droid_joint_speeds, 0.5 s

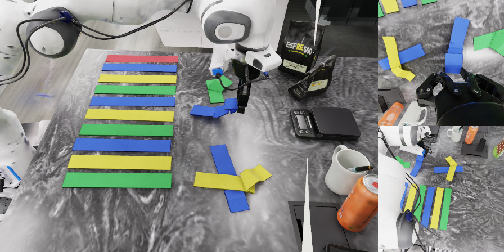R joints -3 40 0 -63 0 103 13, 743 -49 78, -1 -1 -100, 30 95 -1, 50. Camera 472 -766 711, 11 71 -70, 99 -14 1

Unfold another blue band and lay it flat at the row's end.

[-0.02, 0.17, -0.02, 0.05, 0.01, 0.24, 0.07, 0.88]
